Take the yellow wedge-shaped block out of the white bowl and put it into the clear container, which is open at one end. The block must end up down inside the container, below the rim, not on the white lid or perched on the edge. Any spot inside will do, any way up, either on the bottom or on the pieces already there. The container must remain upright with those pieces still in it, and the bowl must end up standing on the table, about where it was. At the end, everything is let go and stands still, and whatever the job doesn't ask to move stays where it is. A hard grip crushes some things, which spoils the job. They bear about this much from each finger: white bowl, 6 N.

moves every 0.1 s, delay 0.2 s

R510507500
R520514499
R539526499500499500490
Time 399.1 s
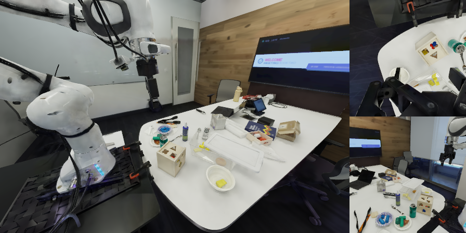C527 R481544356510599496469506595088e359471324

R554537497499498501490
R566546494498497502484
R573550493497496503492
R578550493497495504486
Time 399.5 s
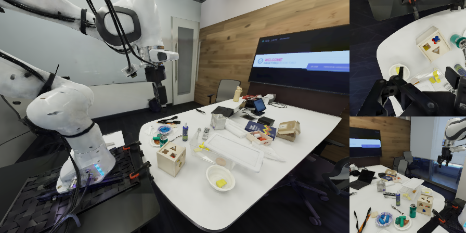C527 R490550357512599498469506595077e368465326

R581550493497495504493
R582550493497495504486
R583551495497495503493
R582551498497495503490
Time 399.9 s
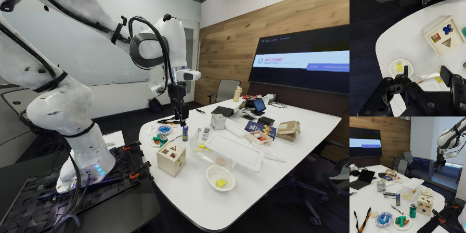C527 R509565355510599497465506594062e394455334

R582551499498495503500
R581553499498495502500
R581555499498495502500
R576560498498495502500
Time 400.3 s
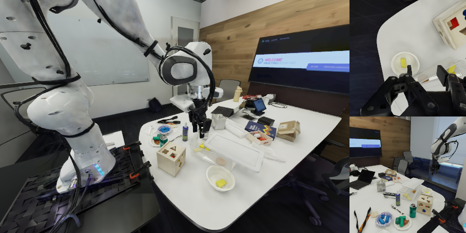C527 R530579354507600495461507592051e423455343

R572565498498495501500
R565571497499495501500
R558576497499495501500
R549580498499495501500
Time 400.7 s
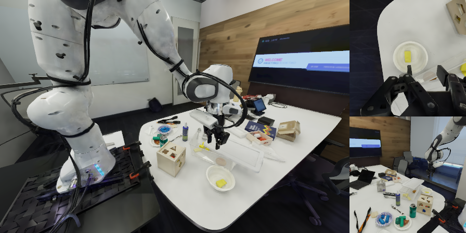C527 R547594354505600493458508590051e445463351

R543583499500495501500
R533581501500496500500
R526578501
R520564501
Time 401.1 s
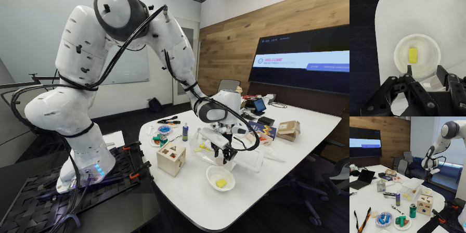C527 R560620353503600491453509588051e466480356

R516551502
R513530502
R511513502
R510503502
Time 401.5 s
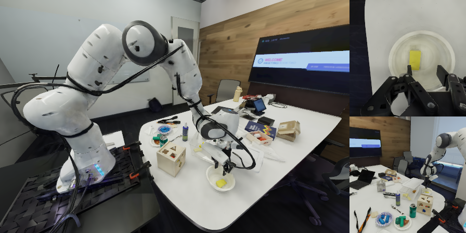C527 R563640353503599490452510587051e476494358

R508498501
R506498501
R504499501
R503500501
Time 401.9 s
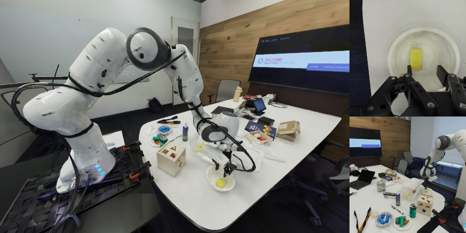C527 R565642353503599490452510587051e478497358

R502500500
hold
hold
hold
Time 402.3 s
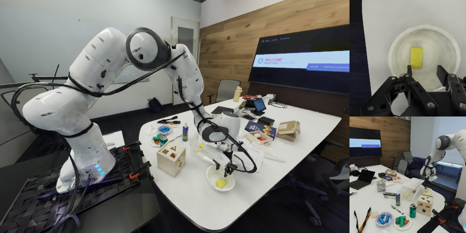C527 R566641353504600492452509587051e478497357

hold
R501512497500501500500
R501523492499502499500
R502536490
R503544490
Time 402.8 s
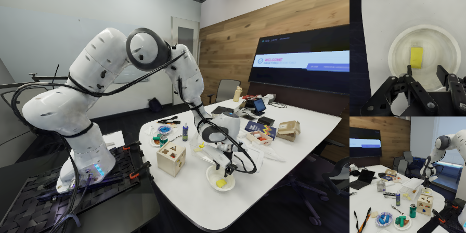C527 R566642353504600492452509587051e479498357

R504541493
R505534496
R503525498
R501519499
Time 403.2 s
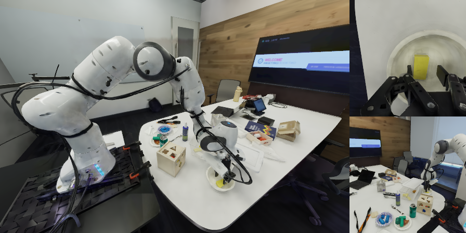C527 R565652350505600491452510587051e482504356

R501511500
R501506500
R502502500
hold
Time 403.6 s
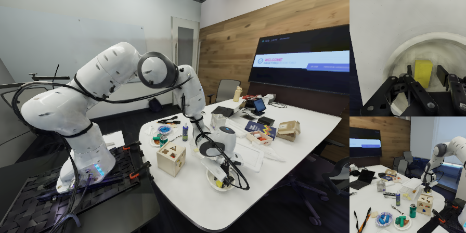C527 R565660350505600491452510587051e484510356

hold
hold
hold
hold
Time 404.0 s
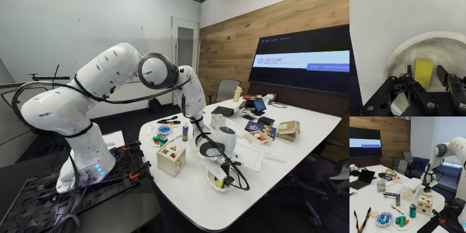C527 R565660350505599491452510587051e484510356

hold
R499500500499501500460
R499500500499501500460
R500500500499501500460
R500500500499501500460
R500500500499500500469
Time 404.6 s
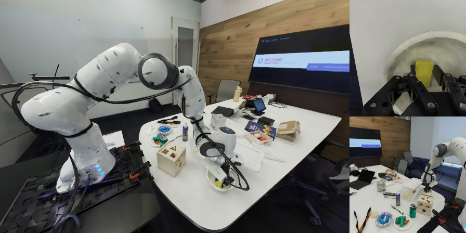C527 R565660350505599491453510588035e484511356

R500500500499500500470
R499492501499500500470
R499483501
R498461502
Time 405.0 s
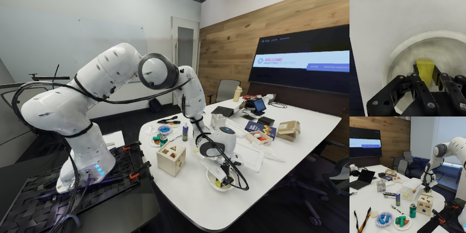C527 R565660350505599491454510588030e484510356

R496440502
R488419509500507502490
R479407515500514503490
R469409531501523504490
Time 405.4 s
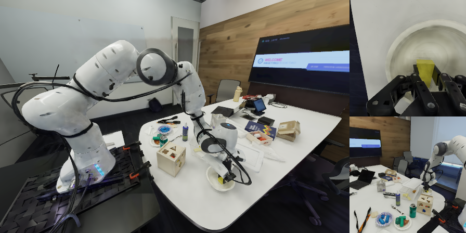C527 R569653352507599491455511588030e482506358

R461417546501529504490
R455438562502533503490
R453457571502534503490
R452475575502535503490
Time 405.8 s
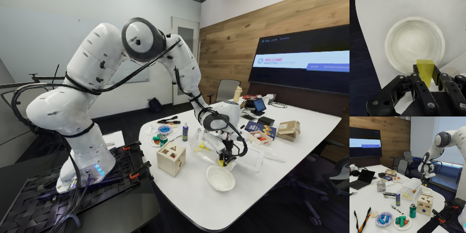C527 R567628362505599491476510596030e473490363

R455485575501536503490
R458489574501536503490
R461490573501536502490
R465489570501534502490
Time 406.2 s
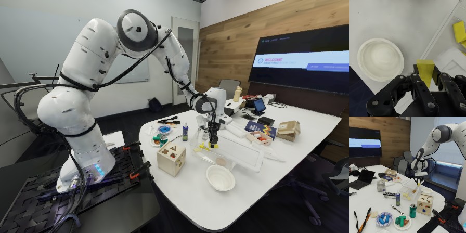C527 R557621389501600492511508599030e463484374

R469488568501533502490
R476489555501524502490
R482491543500516502490
R490494521499509503490
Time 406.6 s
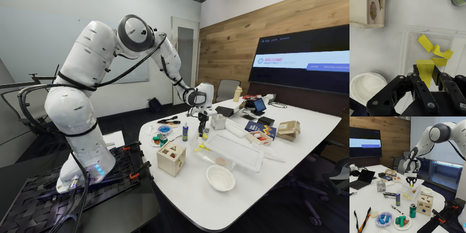C527 R546619413499600494544506590030e457484383

R496497506499505503490
R499499496499502503490
R500500494
R498499495
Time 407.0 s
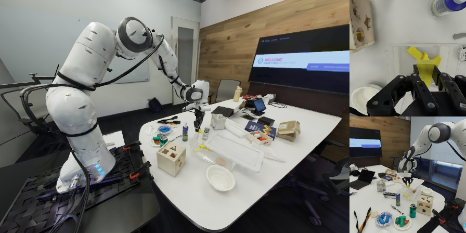C527 R543617423498600494552506585030e455484387

R497499497
R498499498
R499499498
hold
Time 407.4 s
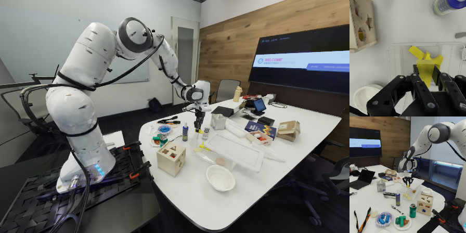C527 R543618422497600494553507584030e455484387

hold
hold
hold
R503513499501502500490
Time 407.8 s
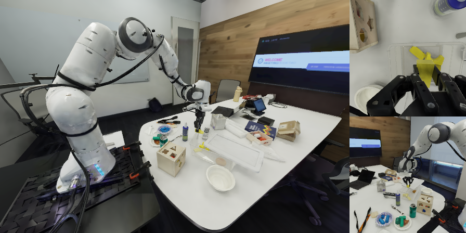C527 R543617421496600493553508584030e455484387

R505526499501506500490
R507543498500508499490
R510555498500508499490
R511562499500507498490
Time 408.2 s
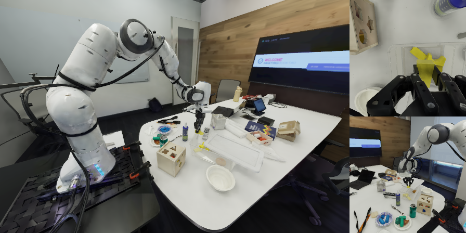C527 R543620420494600494555508583030e456486387

R511564500501505497490
R511562500501504497490
R510559501501503497490
R510547502501502497490
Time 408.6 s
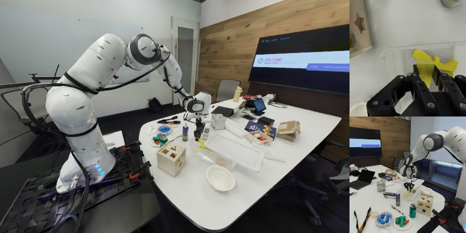C527 R544638418493600493559510580030e462497390

R509537504502502497490
R507527504502501497490
R504522504502501497490
R503513504502501497490
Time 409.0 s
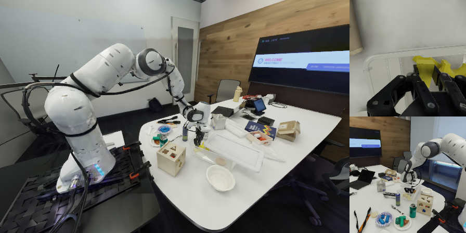C527 R544652416493599493560510580030e467507392

R503508505502501498490
R503503505502501498490
R503501505502501498490
R502501505502501498490
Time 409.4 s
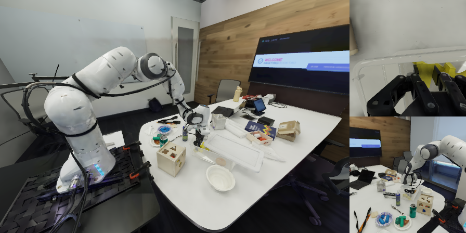C527 R545656416494600492560510580030e468510392

R502501505
R501501504
R501501502
hold
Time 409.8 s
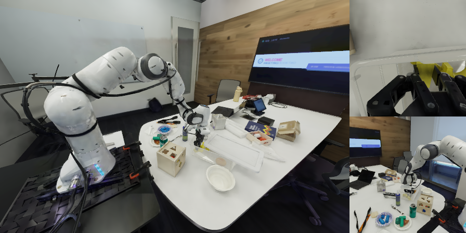C527 R545656417494600494560508580030e468510392

hold
hold
R498500499
R498499499
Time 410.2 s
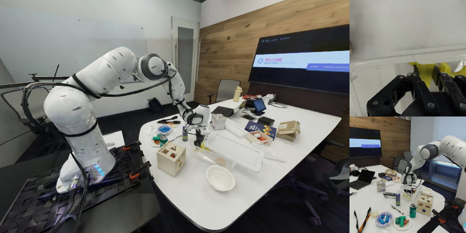C527 R546657417495600495560507579030e468510392

R498499499
R498499499
R498499499
R499499499
R499499499500500500514
R499499499500500500511
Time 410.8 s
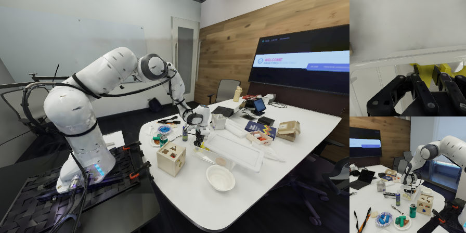C527 R546657417495600495561507579030e468510392

R499499499500500500511
R499499499500500500505
hold
hold
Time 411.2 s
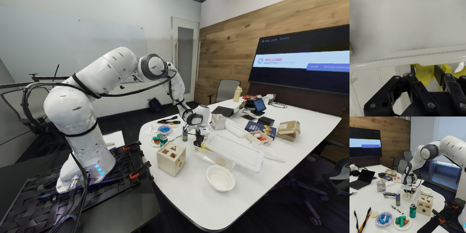C527 R545657417495600495561507579041e468510392

R498489501
R496479501
R495460503
R493443505
R492431505
R489424504
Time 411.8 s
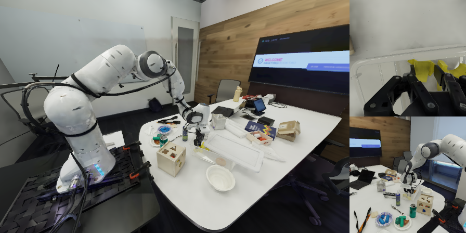C527 R546652418497600496561505579041e467506391

R488422502497500502515
R487423501497500502515
R487432500497500502540
R488441499498500503537
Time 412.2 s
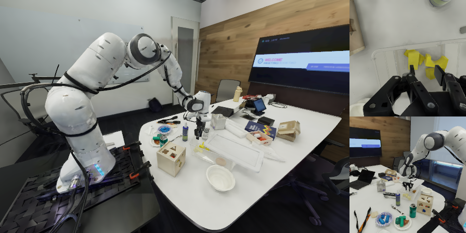C527 R546631422498600497561504579047e461493389

R490462496498500502532
R493480494498500502527
R494493492497500502519
R495499493497500502510
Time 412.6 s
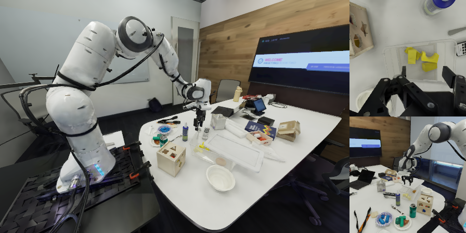C527 R544614424497600497561504579073e455484386

R497499494497500502500
R498497496497500501500
R499497497
R500497499
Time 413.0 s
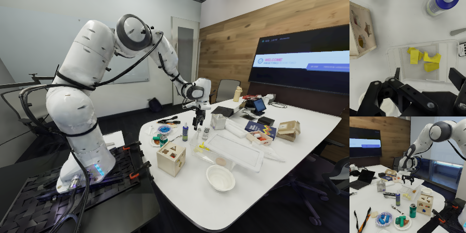C527 R543614422496600496561506579088e454482385

R501498500
R502498501
R502498501
R502499501
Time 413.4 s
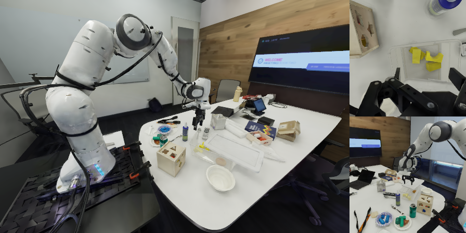C527 R542614422496600494561507579088e454482386

R502499501
hold
hold
hold
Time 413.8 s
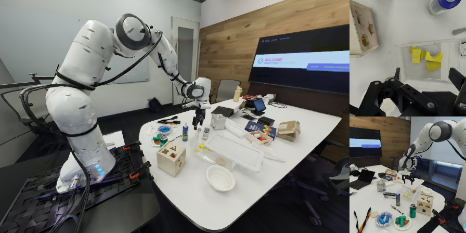C527 R543613422496600494561507579088e454482386

hold
hold
hold
hold
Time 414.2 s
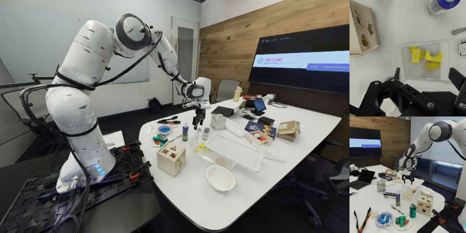C527 R543613422496600494561507579088e454482386

hold
hold
hold
hold
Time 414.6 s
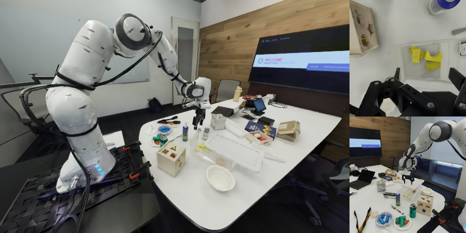C527 R543613422496600494561507579088e454482386

hold
hold
hold
hold
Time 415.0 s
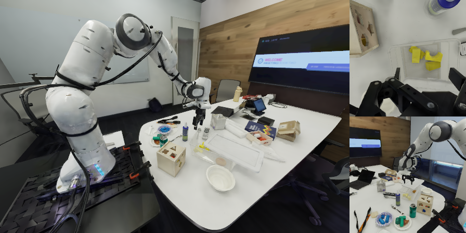C527 R543613422496600494561507579088e454482386

done
